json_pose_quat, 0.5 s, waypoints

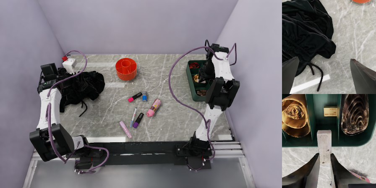R 399 -392 142, 1 -20 -98, -100 -2 -1, 20. L 332 335 217, 73 -33 -60, -32 -94 12, 86. Camera -175 11 956, 50 -2 -86, -1 -100 2
{"right": {"position": [0.399, -0.392, 0.142], "rotation": [0.066, 0.712, -0.695, 0.074], "gripper": 0.020}, "left": {"position": [0.332, 0.335, 0.217], "rotation": [0.128, 0.886, -0.120, 0.430], "gripper": 0.086}}

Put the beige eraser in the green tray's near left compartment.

{"right": {"position": [0.409, -0.418, 0.099], "rotation": [0.057, 0.711, -0.699, 0.050], "gripper": 0.000}, "left": {"position": [0.332, 0.334, 0.217], "rotation": [0.128, 0.885, -0.121, 0.430]}}
